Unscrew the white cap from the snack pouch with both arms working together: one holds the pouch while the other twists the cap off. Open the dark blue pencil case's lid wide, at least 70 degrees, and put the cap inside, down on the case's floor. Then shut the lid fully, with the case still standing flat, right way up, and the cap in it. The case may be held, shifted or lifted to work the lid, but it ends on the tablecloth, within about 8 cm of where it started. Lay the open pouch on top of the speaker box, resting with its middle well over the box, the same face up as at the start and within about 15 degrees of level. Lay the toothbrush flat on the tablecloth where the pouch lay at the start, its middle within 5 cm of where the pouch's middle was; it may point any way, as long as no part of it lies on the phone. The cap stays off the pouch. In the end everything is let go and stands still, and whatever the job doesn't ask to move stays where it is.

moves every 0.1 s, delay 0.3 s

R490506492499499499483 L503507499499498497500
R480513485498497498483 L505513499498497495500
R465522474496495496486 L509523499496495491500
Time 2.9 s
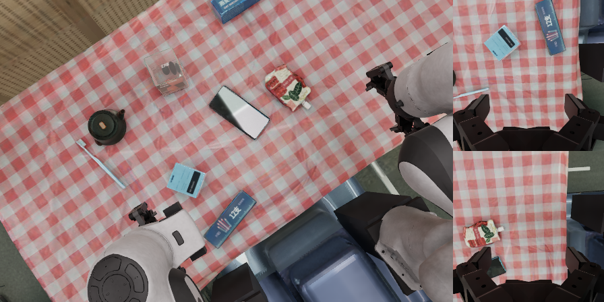C586 R575698286500600500551500414085e635612185 L468695223500600502552502415085e529613120

R459526471495495496495 L510526500496494490500
R455529467494495496500 L513532499495493487500
R454528467494494496500 L514535499494492486500
R454528467495494495500 L515538499494491485500
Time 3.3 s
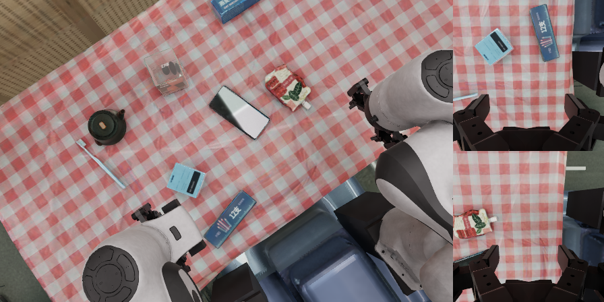C586 R564705276505600495557493418068e633610189 L471703222511599498557492418085e525611124

R453528468495494495500 L515538500494491485500
R453528468494494496500 L515537499495491485500
R454528468494494496500 L515537499494492485500
R454528468494495495500 L514536500495492485500
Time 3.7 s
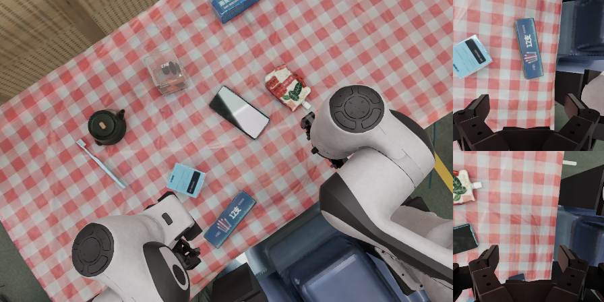C586 R545717262513599489563483425068e623606201 L478718220532594492563472428085e517607136

R453528466495495495500 L513534501495492486500
R455532468495494496500 L511530501495493487500
R458535470495494496500 L511528500495494488500
R468540476496496496500 L510525501496494490500
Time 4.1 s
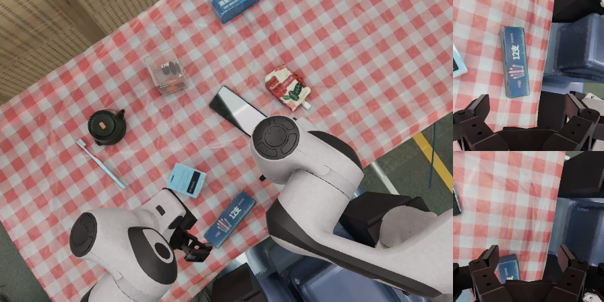C586 R527729248521596481568472432068e606606215 L484733219552584489564453439085e507605150

R474541481497497497500 L509522501497495491500
R484538487498497498500 L507518501498496493500
R489534489 L506516501498496493500
R493525494500499499500 L504512501498497495500
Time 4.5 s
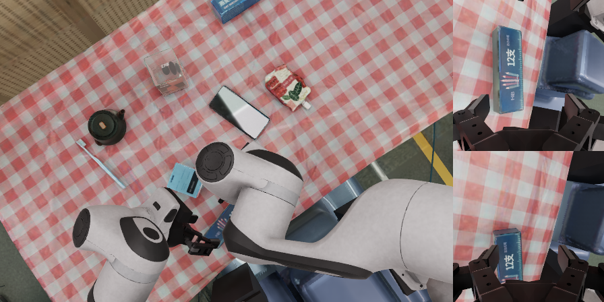C586 R513745237527594477571465439068e589611228 L488744218565575489561440448085e499607164

R495519496 L504510500498498495500
R496509499 L502504501
R498503500 L500502501
hold
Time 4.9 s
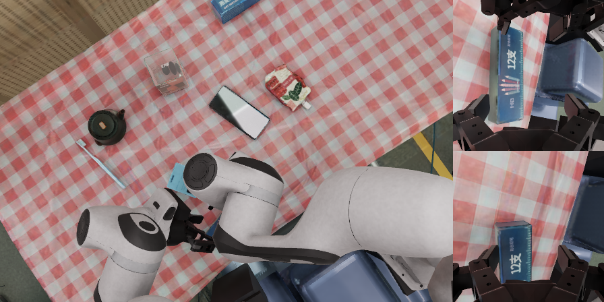C586 R510756233529593476572463441068e580617234 L491749218571569489558433453085e495609171

hold
hold
hold
R500509500 L502506499
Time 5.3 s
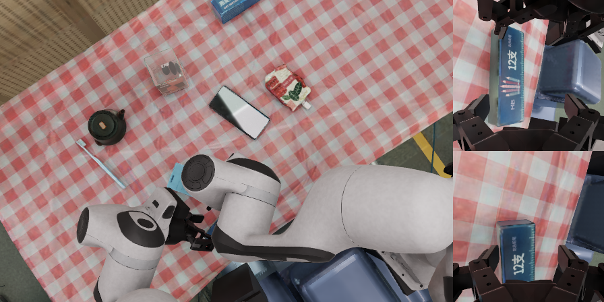C586 R509757233529593477572463441068e578618235 L491750218572568489557433453085e493610174

R500517499 L503513499
R499525499 L504521498
R498525500 L504522499
R498518501 L504519500
R498513500 L503517500
R498508500 L502512500
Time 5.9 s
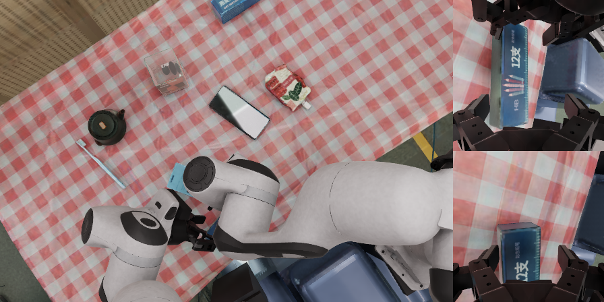C586 R510764233529593477572463441068e575621237 L492756217572568489557432453085e492612178

R498506500 L501508500
R498503501 L500504501
L500504501
L500504501
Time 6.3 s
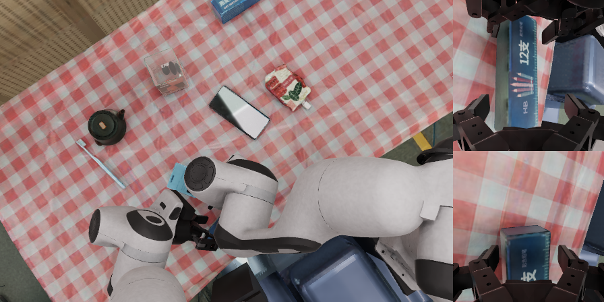C586 R510768233529593477572463441068e573623238 L493761217572568489557432453085e490614182

L500503501
hold
hold
hold
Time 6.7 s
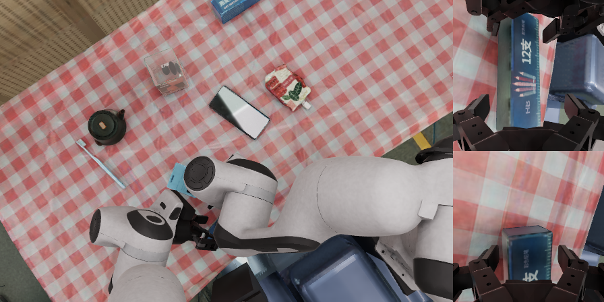C586 R509768233529593477572463441068e572623239 L492762217572568489557432453085e489614183

hold
R500500500499500500477
R500500500499500500477
R500500500499500500479
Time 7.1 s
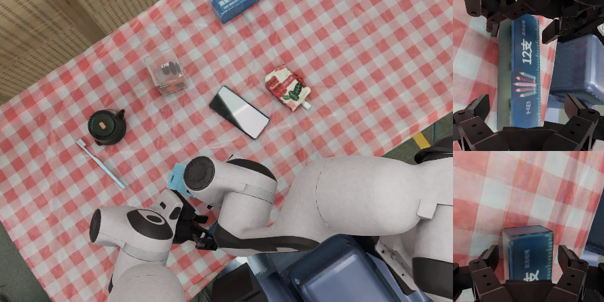C586 R509768233529593477572463441068e572623239 L493762217572568489557433453085e489614183

R500499499500500500488
R500499499503500504490
R500498500507500508490
R500498500509500511490
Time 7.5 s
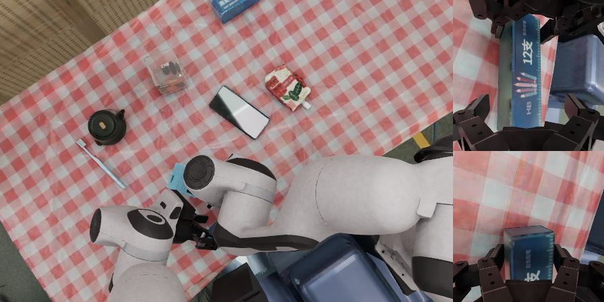C586 R509768233529593476572463441055e573623238 L493762217572568489557433453085e489614183

R501498500509500511490
R500499501509500511490 L502500499
R500499502509500511490 L503500498
R501500501509500510490 L506500496
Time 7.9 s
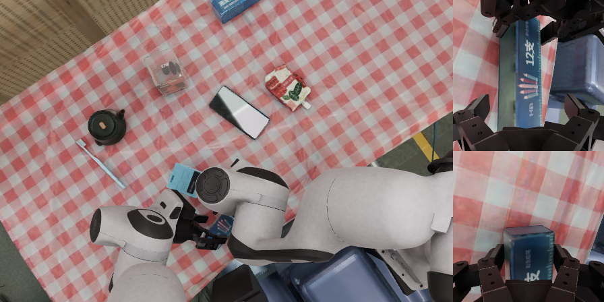C586 R509767233517598486575478438055e576619234 L493762217572568489557433453085e489614183

R501501501509500510490 L507499494
R502502500505500506490 L507498494
R502503500 L506499495
R501504501 L503499498
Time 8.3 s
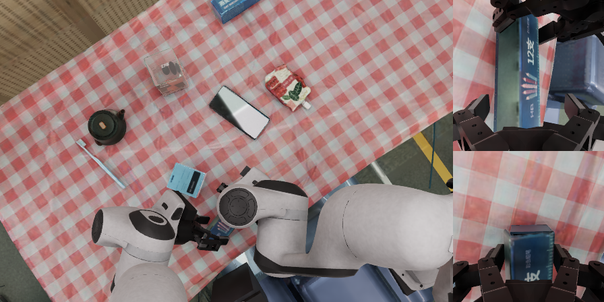C586 R508766233502600499577497437055e579616230 L494762216572568489557432453085e489614183

R502504500
R502504500
R502504500
R502504500
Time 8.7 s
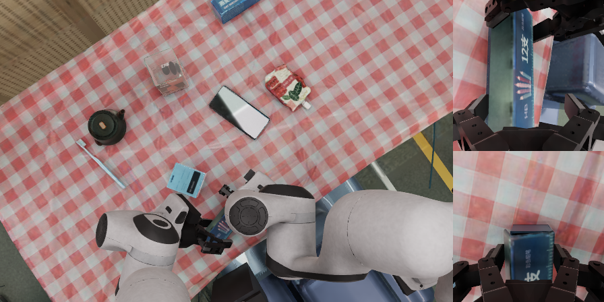C586 R508766233500600500577500437055e580615228 L496762214572568489557432453085e490613181

R502504500
R502504500
R502504500
R502504500
R502504500500500500523
R502504500500500500523
R502504500500500500523 L500497500
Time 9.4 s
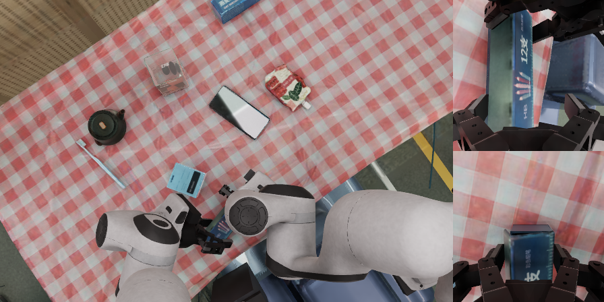C586 R508766233500600500577500437055e580615228 L496762214572568490557433453085e490613181

R500501501500500500515 L500495500
R504487507500500500506 L500490500
R510475513 L500488499
R520458523500495500500 L500486499
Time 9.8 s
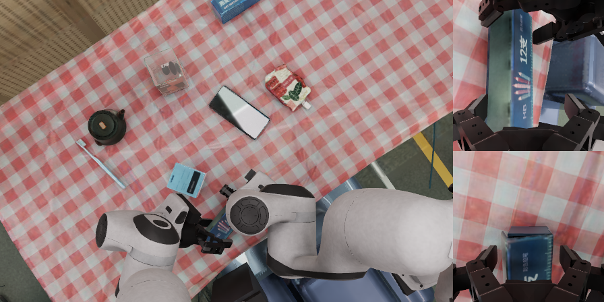C586 R509767233500600500577500437078e582615228 L496761215572568490557433453085e491613180

R526452527500490500500 L500487499
R530451533500483500500 L502488497
R531454536499476500500 L504489495
R532470542499472499500 L507489493
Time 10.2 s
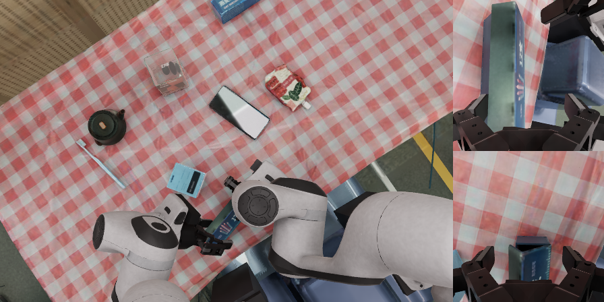C586 R515753242500600501582501442078e593610223 L496756215572568490557433453085e493610175

R532483549499469499500 L507490493
R531501554499469500500 L508491493
R529508556499469500500 L508492493
R528513557500468500500 L509492492
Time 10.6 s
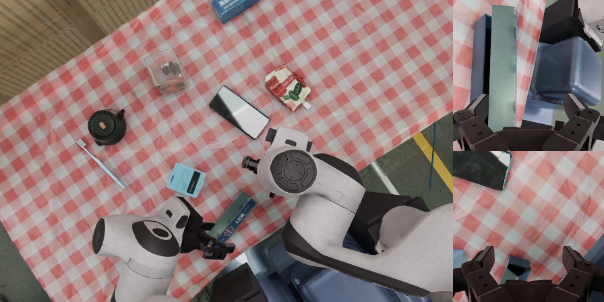C586 R527739259500600501598500480078e608605216 L498752213572568490557433453085e496608170

R526514557500468500500 L509492492
R526513557500469501500 L510493491
R526513556500469500500 L510494491
R522523546500471500500 L510495491
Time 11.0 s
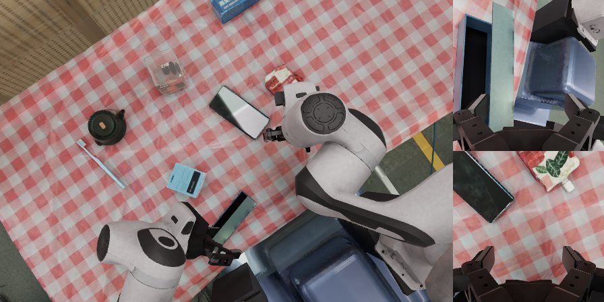C586 R540743283500600500596500527078e607606223 L502748210572568490557433453085e500606164

R517531538499473500500 L510496492
R508538519500480500500 L504487497
R502537508500486501500 L497478502
R498529499500491501500 L482473513
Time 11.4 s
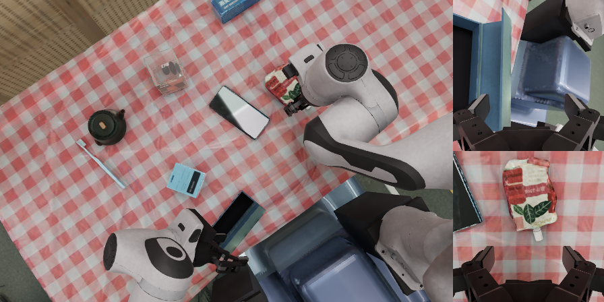C586 R550752302501600500576500565078e601609235 L506746206572568490557432453085e503605157

R499522500500494501500 L473477519
R500509502500497500500 L471485521
R499503500 L476488518
R499499500 L483491513
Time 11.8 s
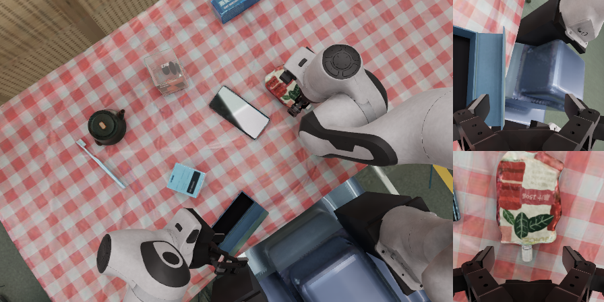C586 R550764304500600500565500576078e595614244 L501737210572569491558433453085e506605153

L487493509
L493497504
L497500501
hold
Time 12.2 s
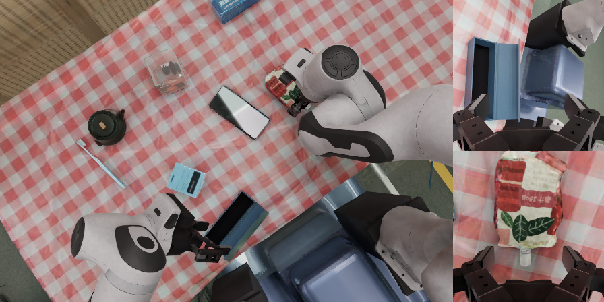C586 R550765304500600500565500576078e594615246 L493732217572569490557433453085e503605157

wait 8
R500503499500499500507
R500506499500499500507
R501507499500499500506
R500508500
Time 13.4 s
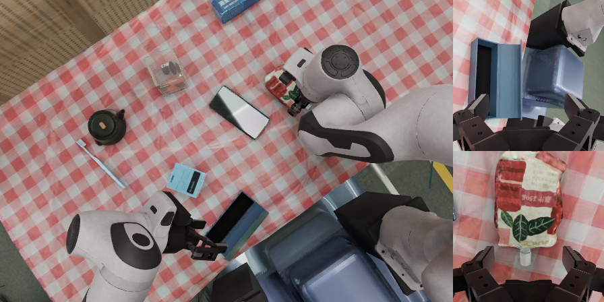C586 R550765304500600500564500576079e594615246 L493732217572568490557433453085e502605157

R500508500
R500508500
R500508501
R499508501
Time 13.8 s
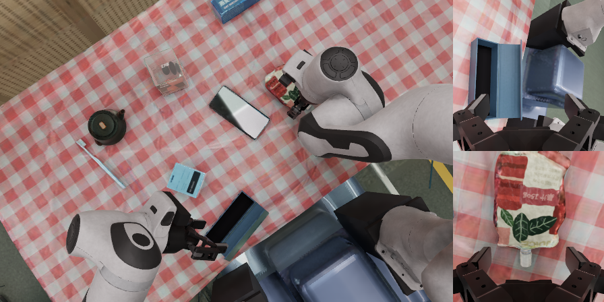C586 R550767303501600499564500577085e593616247 L493732217572568489557433453085e502605158

R499508501
R499508501
R499508502
R498506502
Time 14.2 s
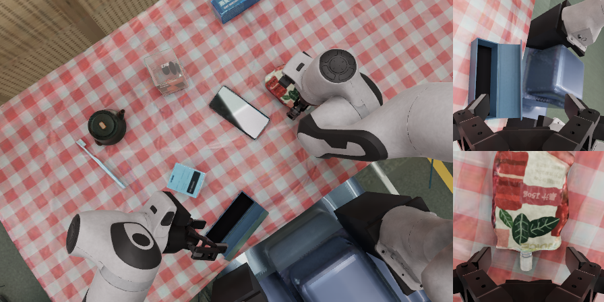C586 R550770303501600499564500577085e592617249 L493732217572568489557433453085e502605158

R498507502
R498507502
R497507503
R496505504
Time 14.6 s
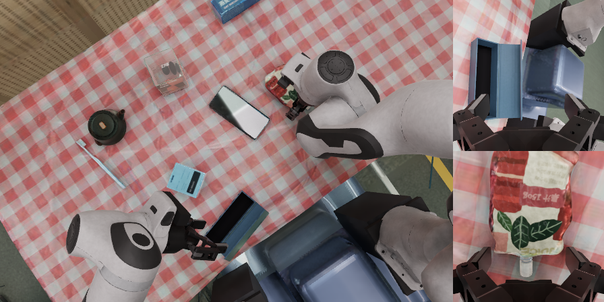C586 R550772303500600499564500577085e590619251 L493732217572568489557433453085e502605158

R497502503
hold
hold
hold
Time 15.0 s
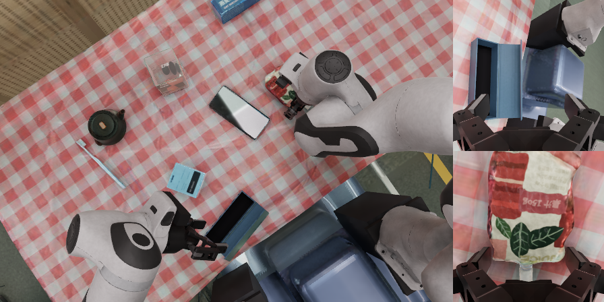C586 R549774304500600500564500577085e589620252 L493732217572568489557433453085e502605158

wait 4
R500501500500500500485 L500497506505503503460
R500500500500500500485 L501494511510505505460
R500500500500500500488 L503488518515508507460
R500501500500500500492 L505486520518510507469
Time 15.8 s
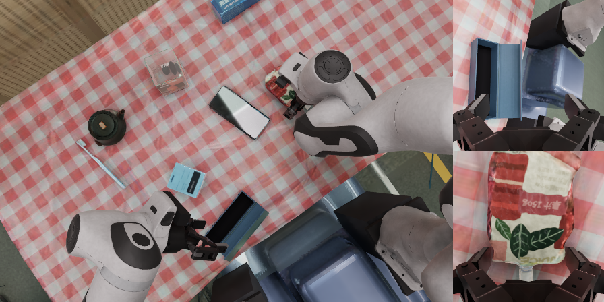C586 R549774304500600500564500577083e589620252 L492732218571569490557434450081e503605156

R501486500498503500492 L503486523520511509478
R501472499496506500492 L503486524520511509488
R492454494491515499490 L504485524521511509500
R483448488486522498490 L504485525521512509500
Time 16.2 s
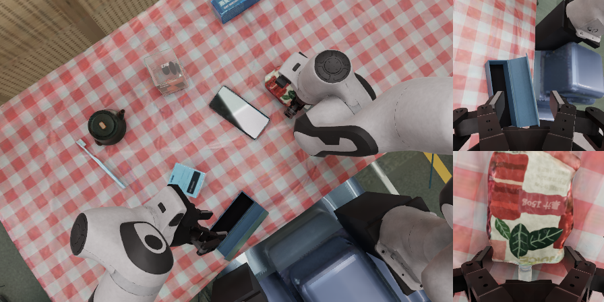C586 R549774304500600499565500576078e591618250 L493727226562578498553456428043e508605149

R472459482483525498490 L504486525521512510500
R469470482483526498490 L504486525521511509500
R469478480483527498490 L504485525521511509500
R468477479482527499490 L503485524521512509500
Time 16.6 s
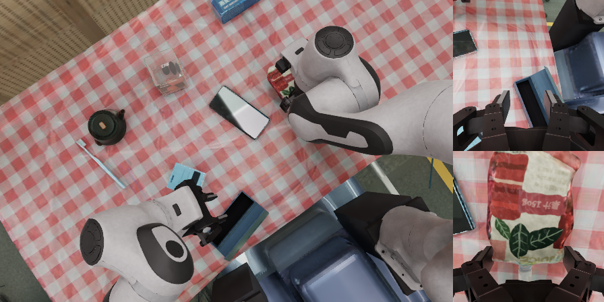C586 R544755301500598482584510553078e595614244 L494720237552584513542488410041e512605140

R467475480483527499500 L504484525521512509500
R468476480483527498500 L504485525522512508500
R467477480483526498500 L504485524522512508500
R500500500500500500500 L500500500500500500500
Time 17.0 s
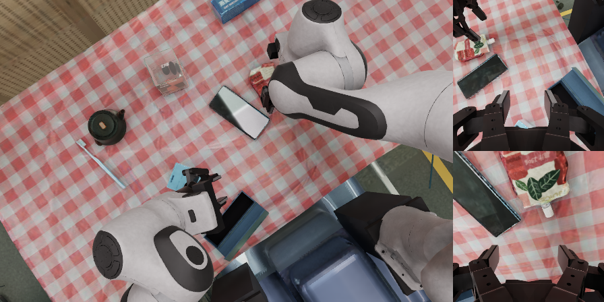C586 R531746292491591460598515512068e595614244 L495714248545584530524521405041e514606134

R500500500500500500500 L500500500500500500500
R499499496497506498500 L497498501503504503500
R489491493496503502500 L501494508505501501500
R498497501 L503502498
